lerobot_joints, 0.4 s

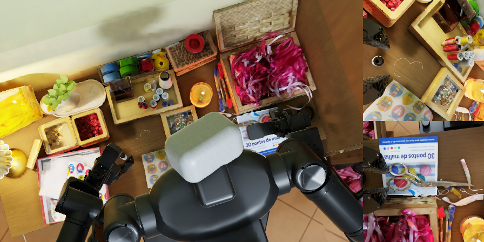R joints 56 -27 -8 -155 70 24 82, 162 -299 109, 18 -1 -98, 98 -6 18, 25. L joints 56 51 12 -145 17 43 -21, 219 218 66, 36 -45 -82, -79 -61 -1, 46. Camera 24 72 1713, 14 -5 -99, -30 -95 0
{"right_j1.pos": 55.6, "right_j2.pos": -27.5, "right_j3.pos": -7.6, "right_j4.pos": -154.9, "right_j5.pos": 69.7, "right_j6.pos": 24.5, "right_j7.pos": 82.4, "right_grip.pos": 27, "left_j1.pos": 55.8, "left_j2.pos": 50.8, "left_j3.pos": 12.1, "left_j4.pos": -145.3, "left_j5.pos": 16.5, "left_j6.pos": 42.7, "left_j7.pos": -21.3, "left_grip.pos": 50}

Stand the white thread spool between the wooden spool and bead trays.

{"right_j1.pos": 55.6, "right_j2.pos": -27.5, "right_j3.pos": -7.6, "right_j4.pos": -154.9, "right_j5.pos": 69.7, "right_j6.pos": 24.5, "right_j7.pos": 82.4, "right_grip.pos": 27, "left_j1.pos": 56.6, "left_j2.pos": 50.6, "left_j3.pos": 11.9, "left_j4.pos": -143.6, "left_j5.pos": 15.9, "left_j6.pos": 40.5, "left_j7.pos": -21.4, "left_grip.pos": 50}
